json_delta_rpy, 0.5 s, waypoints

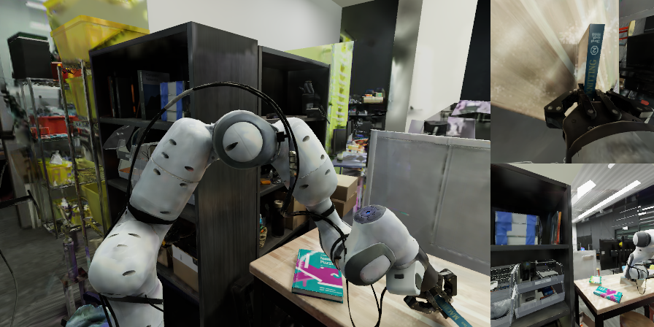R 341 -660 77, 27 -58 -76, 35 -68 64, 21. Camera -369 -431 580, 89 40 -23, 41 -91 0

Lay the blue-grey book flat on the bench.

{"arm": {"position": {"x": 7.1, "y": 8.2, "z": -5.3}, "rotation": {"roll": 0.8, "pitch": -0.6, "yaw": -0.2}, "grip": 0.00}}
